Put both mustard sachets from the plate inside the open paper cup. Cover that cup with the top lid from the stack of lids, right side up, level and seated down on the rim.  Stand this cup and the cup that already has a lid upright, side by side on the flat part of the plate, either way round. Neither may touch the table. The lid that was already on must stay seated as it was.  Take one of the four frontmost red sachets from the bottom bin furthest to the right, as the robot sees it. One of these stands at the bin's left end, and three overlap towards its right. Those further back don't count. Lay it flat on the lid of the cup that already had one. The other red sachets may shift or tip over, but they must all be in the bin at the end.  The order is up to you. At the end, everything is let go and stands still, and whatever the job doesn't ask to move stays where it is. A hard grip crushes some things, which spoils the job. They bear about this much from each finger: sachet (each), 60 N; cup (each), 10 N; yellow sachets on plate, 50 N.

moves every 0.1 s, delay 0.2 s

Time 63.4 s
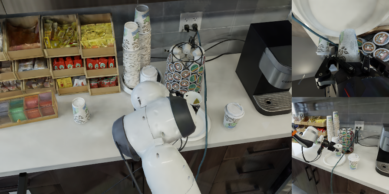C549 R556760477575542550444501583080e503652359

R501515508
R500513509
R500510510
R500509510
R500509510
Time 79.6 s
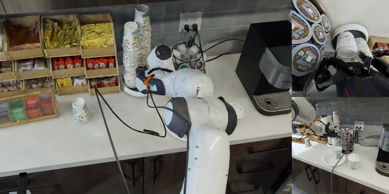C549 R500757524484582555404499473088e538670382

R500505511
R500502509
R500499507
R500497504
R500497501
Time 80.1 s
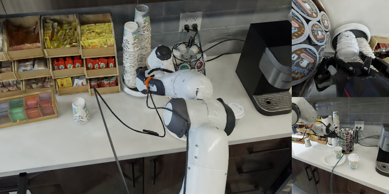C549 R500759526484582555404500472088e538673383

R500498499
R500499498
R500500497
R500500497
R500500497
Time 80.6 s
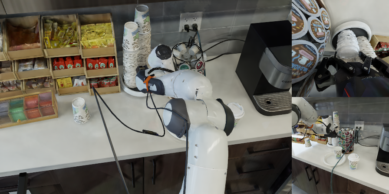C549 R500759527484581556404500472088e538674384

R500500497
R500500497
R500500497
R500500497
R500500497
R500500497
R500499498
R500498498
R501498499
R501498499
R501498499500500500460
R501499499499500500460
R501499499499500500460
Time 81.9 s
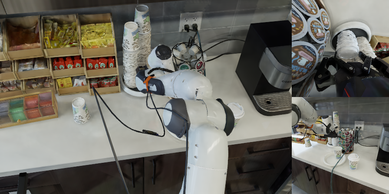C549 R500759527484581556404500472087e538674383

R500504498499500500460
R500504499500500500460
R500503499500500500460
R500503499
R500503499
